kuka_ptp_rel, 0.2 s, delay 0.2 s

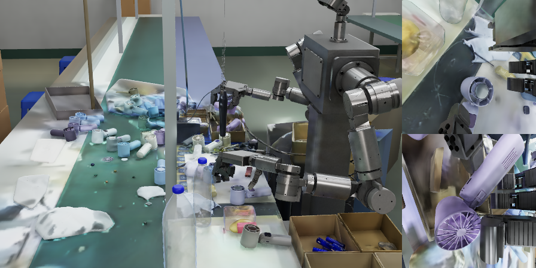R joints -117 94 -44 115 120 -29 75, 356 -633 109, 39 6 -92, -68 70 -24, 29, tips -60 -71 132, -68 -112 134, -37 -114 121, -6 -90 64. L joints -76 -76 -93 113 -85 -54 -98, 378 175 79, -9 -1 -100, 88 -47 -8, 84, tips -58 66 139, -76 160 130, -55 186 130, -11 105 33. Camera 598 1772 865, -5 -94 -35, -100 6 0

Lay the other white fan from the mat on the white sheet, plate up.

R: PTP_REL {A1 1.86, A2 0.74, A3 1.51, A4 -4.31, A5 1.54, A6 -3.50, A7 -3.58}
R: GRIP(0.0)
L: PTP_REL {A1 0.38, A2 -0.47, A3 0.38, A4 -2.72, A5 -1.81, A6 0.41, A7 3.93}
L: GRIP(87.0)
